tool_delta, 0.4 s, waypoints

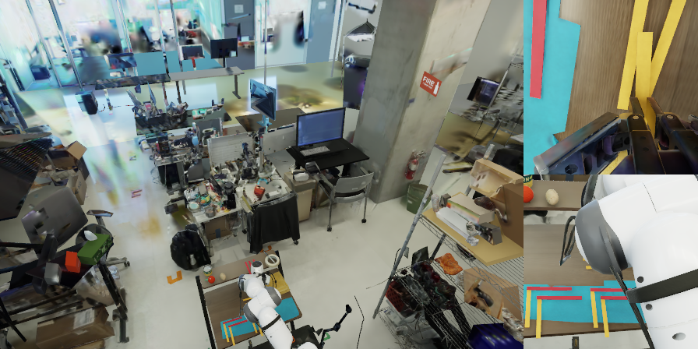R -21 1990 1274, 4 100 -2, -52 3 85, 11. Camera 2040, 0 57 82, 100 0 0

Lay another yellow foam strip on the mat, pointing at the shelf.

R470405486496501439489
